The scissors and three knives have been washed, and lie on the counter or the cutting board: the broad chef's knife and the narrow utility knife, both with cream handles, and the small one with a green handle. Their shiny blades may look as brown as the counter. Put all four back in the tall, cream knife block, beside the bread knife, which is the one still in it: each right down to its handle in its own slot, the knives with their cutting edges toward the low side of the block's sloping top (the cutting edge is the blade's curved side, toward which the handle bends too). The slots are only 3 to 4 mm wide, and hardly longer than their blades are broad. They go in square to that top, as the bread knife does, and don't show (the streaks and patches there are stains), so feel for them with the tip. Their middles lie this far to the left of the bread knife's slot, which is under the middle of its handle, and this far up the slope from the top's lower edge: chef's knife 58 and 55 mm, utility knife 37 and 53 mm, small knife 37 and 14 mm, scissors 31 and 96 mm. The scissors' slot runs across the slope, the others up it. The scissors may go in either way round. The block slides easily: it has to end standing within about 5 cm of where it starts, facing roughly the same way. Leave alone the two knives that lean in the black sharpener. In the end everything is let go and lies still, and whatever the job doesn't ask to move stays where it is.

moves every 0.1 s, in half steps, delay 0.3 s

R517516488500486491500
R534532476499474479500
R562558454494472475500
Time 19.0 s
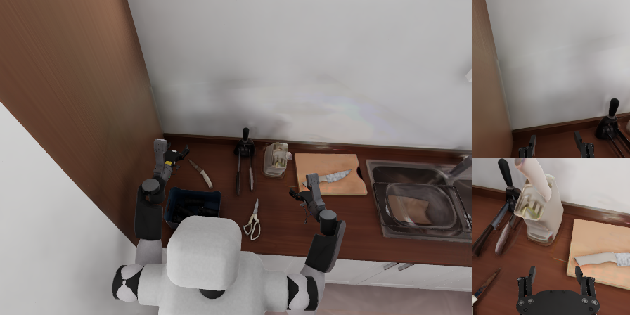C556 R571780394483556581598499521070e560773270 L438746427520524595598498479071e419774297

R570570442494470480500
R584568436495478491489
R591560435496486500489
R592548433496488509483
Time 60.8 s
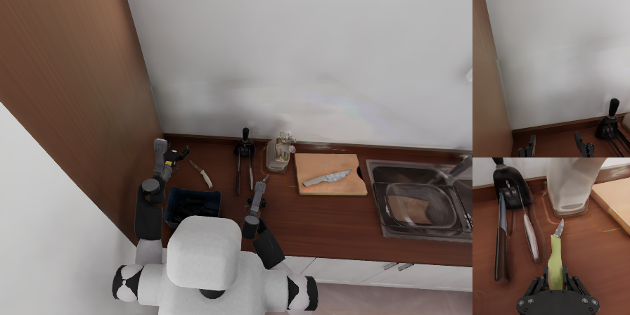C556 R528804396514558580595513473023e559773272 L438746427520524595598498479071e419774297

R534438447495462557490e572446441
R529420467495464557490e549464477
R529406481493470556490
R529390500494480550490
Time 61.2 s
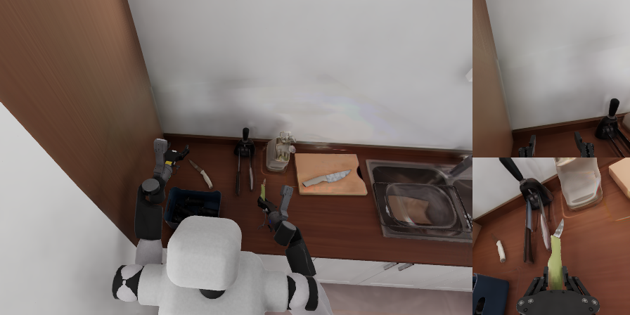C556 R531790385465555576583556497023e574766259 L438746427520524595598498479071e419774297

R524380514496488545490
R518380537494504535490e547474546
R512388554492516527490e548468552
R518416569482536514490
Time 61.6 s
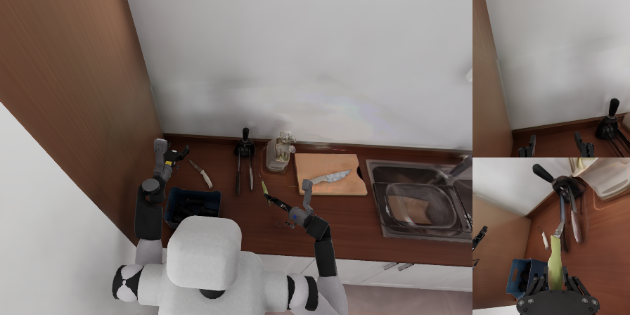C556 R534768382434538565554584505023e582761262 L438746427520524595598498479071e419774297

R529436583474554508490
R527446564467558509490
R524450547463556513490
R504452520465542519490e476506602
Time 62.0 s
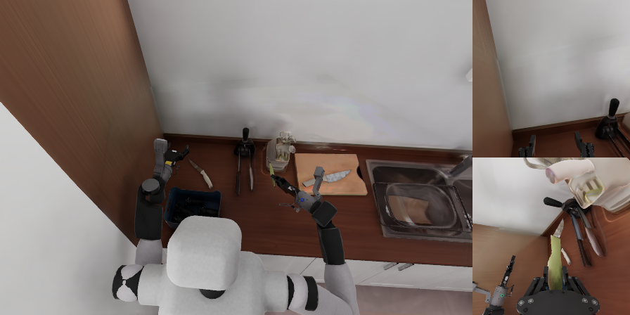C556 R540752397449539576539590480023e587758273 L438746427520524595598498479071e419774297

R485452504469530523490e477498595
R481476507483516516490
R490502515496504505490
R497514512
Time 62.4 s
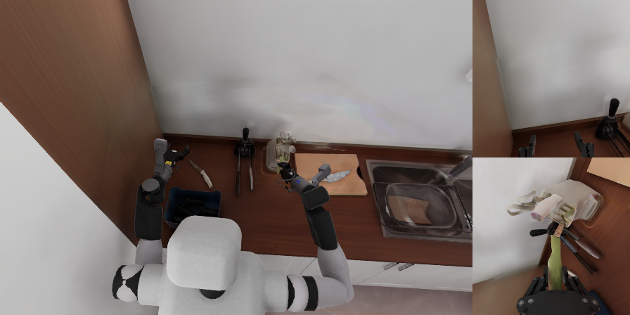C556 R543746401469557576515582445023e586758288 L438746427520524595598498479071e419774297

R499506506
R499500502
hold
hold
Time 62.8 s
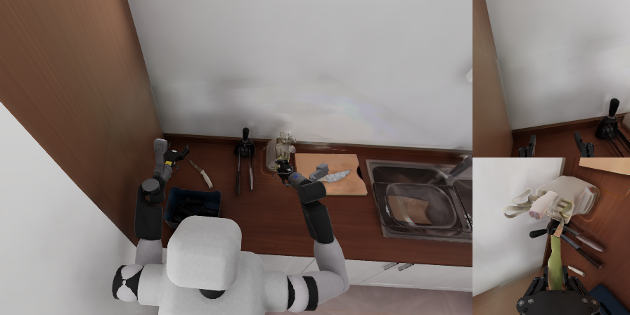C556 R542746403469558576512581443023e584757294 L438746427520524595598498479071e419774297

R501508503
R500512504
R501516503497502501490
R501512503
R501510503e508494497
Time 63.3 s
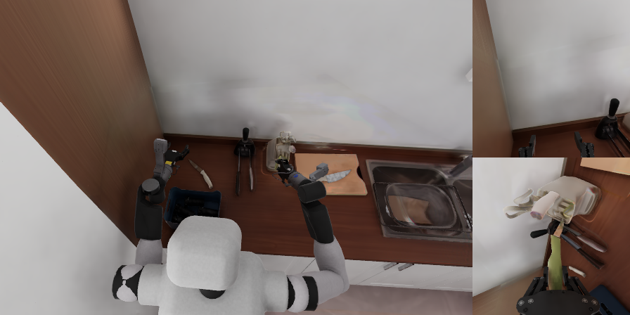C556 R542746404470557576512581443023e584757294 L438746427520524595598498479071e419774297

R501510503e511492496
R502510501
R501510503
R503510504
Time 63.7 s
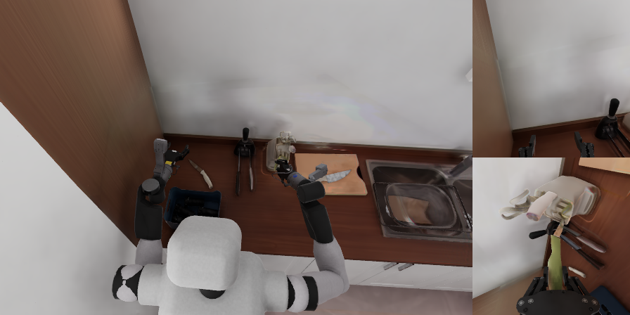C556 R542748404470558576512581443023e584757293 L438746427520524595598498479071e419774297

R503510504
R500500500
R500500500500500500490
hold
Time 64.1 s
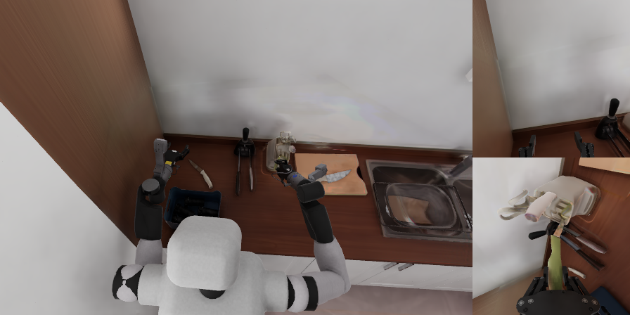C556 R542748405470557576512581443023e585757293 L438746427520524595598498479071e419774297

hold
R503502499
R504506500
R504508500
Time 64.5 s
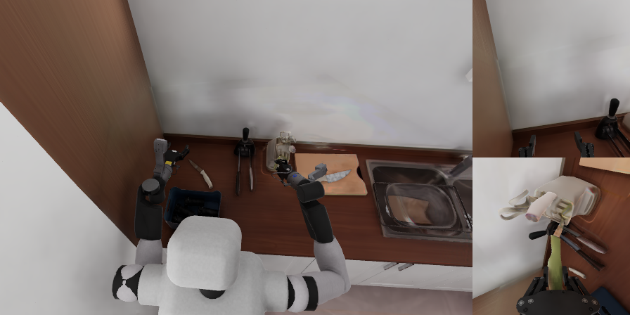C556 R542748405470557576512581443023e585757293 L438746427520524595598498479071e419774297

R504508500
R505508498
R506506496
R506506496
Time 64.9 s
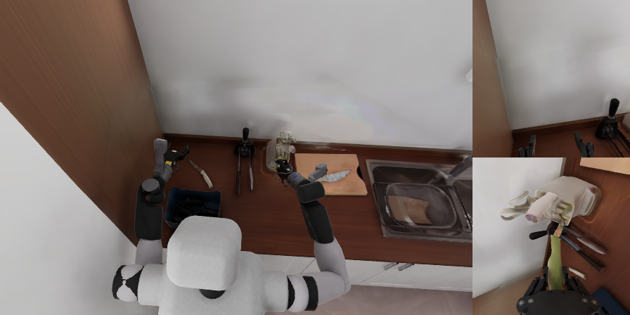C556 R542748405469557576512582444023e585757293 L438746427520524595598498479071e419774297

R506506496
R506506496
R506506496
R506508496
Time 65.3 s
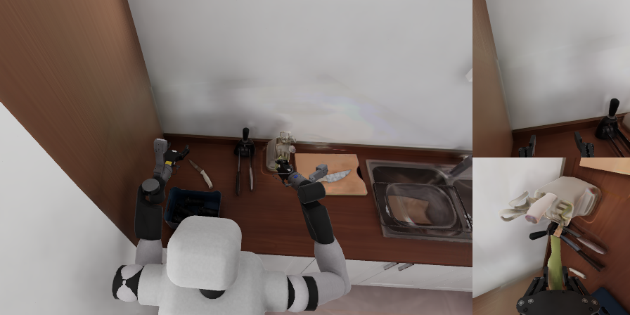C556 R542748405469557576511582444023e585757292 L438746427520524595598498479071e419774297

R506508496
R507508494
R507506494
R506506496
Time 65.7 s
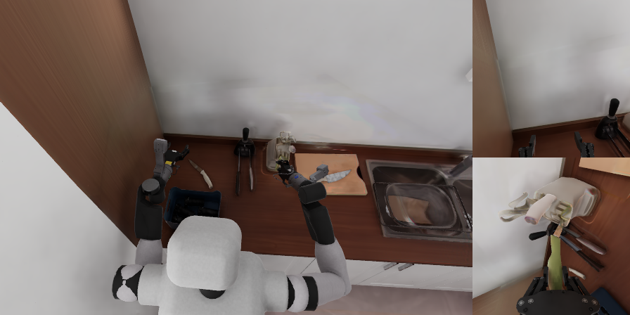C556 R543748405469557576511582444023e585757291 L438746427520524595598498479071e419774297

R506506496
R504506495
R504506497
R503506499
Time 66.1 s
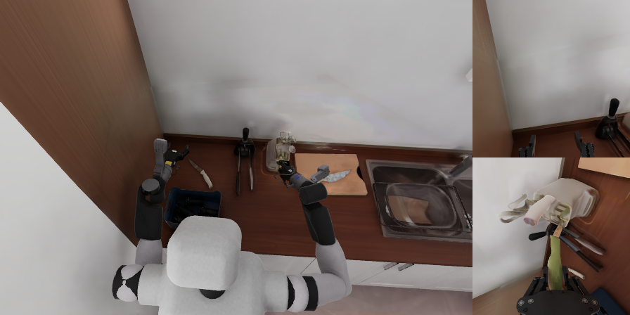C556 R544749404469557576511582444023e585757291 L438746427520524595598498479071e419774297

R503506499
R500500500
hold
hold
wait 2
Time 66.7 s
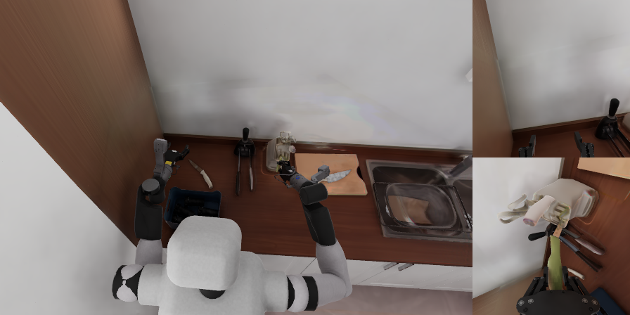C556 R544749404469557576511582443023e586757291 L438746427520524595598498479071e419774297

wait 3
R503500499
hold
R504500500
R504502500
R504502500
R504502500
hold
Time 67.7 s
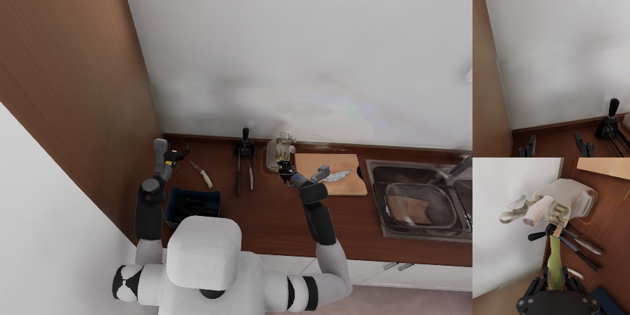C556 R545749404469557576512581443023e586757291 L438746427520524595598498479071e419774297

R504500502
R505502503
R505502503e491508496
Re490508498
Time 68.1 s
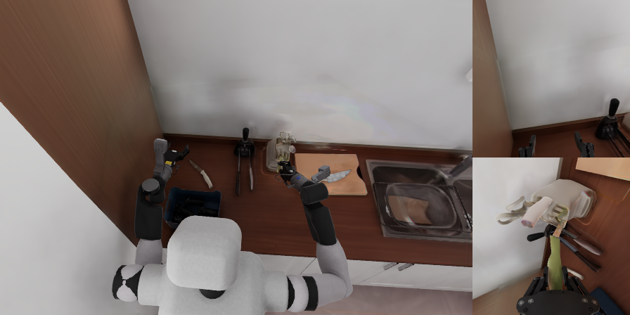C556 R545750404469558576512581443023e586757290 L438746427520524595598498479071e419774297

R501500503
R500504504
R500506504
R500500500
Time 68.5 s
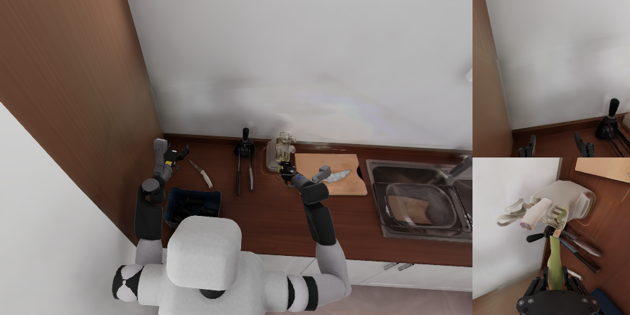C556 R546750404470558576512581443023e585758290 L438746427520524595598498479071e419774297

R500500500
hold
hold
R499496502
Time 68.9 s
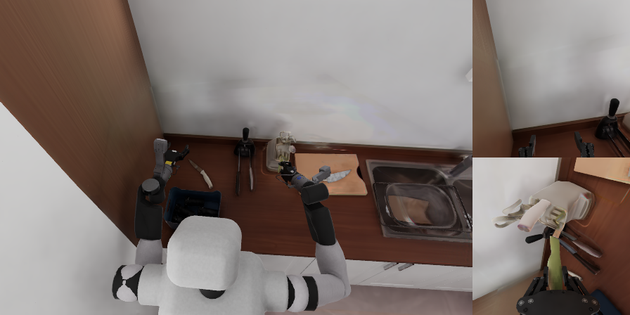C556 R546751404470558576512581442023e585758290 L438746427520524595598498479071e419774297

R499496502
hold
hold
hold
R496498505497500501490
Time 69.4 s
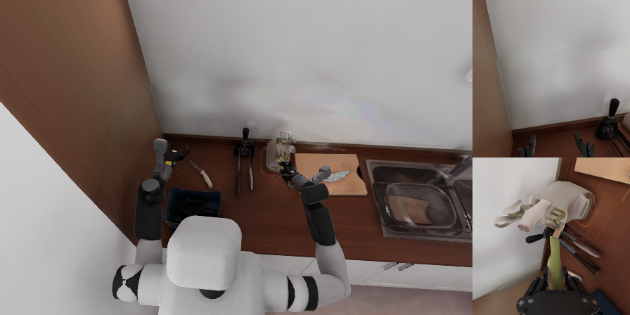C556 R546751405470558576512581443023e585758290 L438746427520524595598498479071e419774297

R492498507495500502490
R490498506
R489498508496498503490
R490500511494498504490
R494498508494498504490
R500500500500500500490
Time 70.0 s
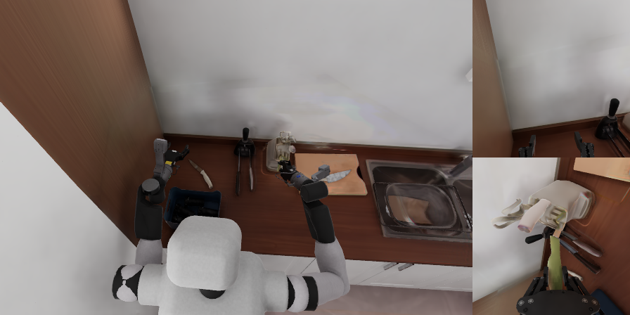C556 R545751406469559574511580441023e584758293 L438746427520524595598498479071e419774297

R500500500500500500490
hold
hold
hold
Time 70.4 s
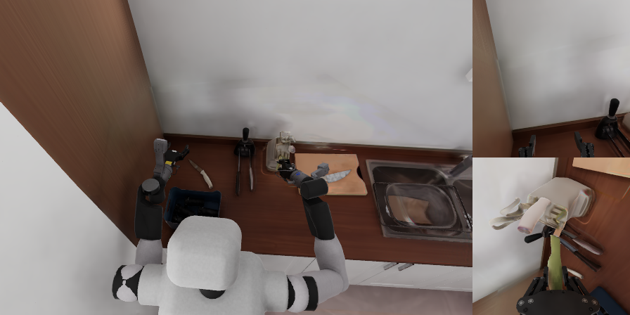C556 R545751407468560573510579439023e584757295 L438746427520524595598498479071e419774297

hold
R500500504
R499500511498498504490
R500500500500500500490
R500500500500500500490
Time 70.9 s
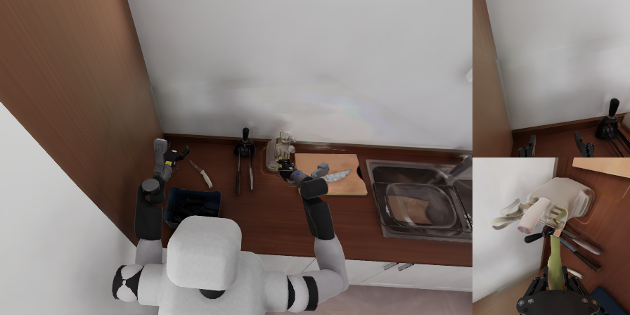C556 R544751407468561573510579439023e584757295 L438746427520524595598498479071e419774297

hold
hold
hold
hold
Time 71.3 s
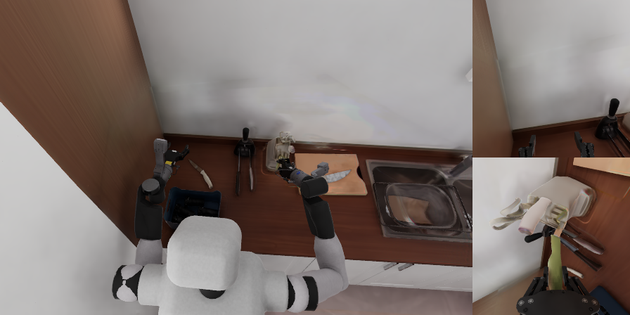C556 R544751407467561572510578439023e584757295 L438746427520524595598498479071e419774297

R502502496502488492490
R505504494504478486490
R510506498502480487490
R511506505500486491490
R507506508499492493490
